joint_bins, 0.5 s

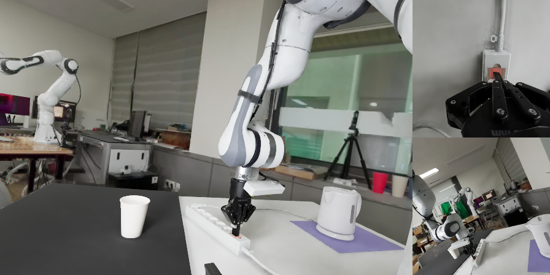R joints 5 39 0 -132 3 172 -16, 489 42 51, 0 0 -100, -29 96 0, 0. Camera -153 379 357, 95 -30 -4, -29 -95 13

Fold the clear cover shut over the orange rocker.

124 104 130 117 128 115 124 0
